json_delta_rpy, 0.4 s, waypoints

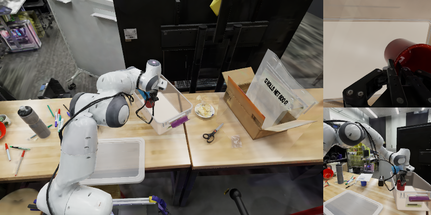R 680 -276 76, 10 7 -99, 88 46 12, 8. Camera -181 -277 976, 66 -5 -75, -7 -100 1

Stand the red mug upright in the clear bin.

{"arm": {"position": {"x": 1.5, "y": 2.5, "z": -6.5}, "rotation": {"roll": 0.5, "pitch": -2.3, "yaw": 0.7}, "grip": 0.47}}
